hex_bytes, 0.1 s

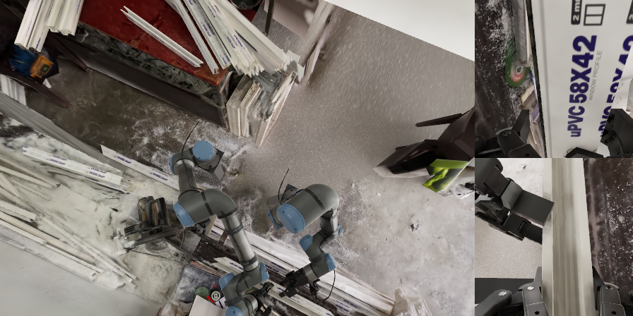R 168 1342 -419, 60 79 10, -41 42 -81, 43. L 224 1344 -426, -75 38 -54, -18 -90 -38, 80. Camera 1518, 0 98 20, 100 0 0

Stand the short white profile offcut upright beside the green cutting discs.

7F98288237AC8097CAF6882383D7388477FE7D6000
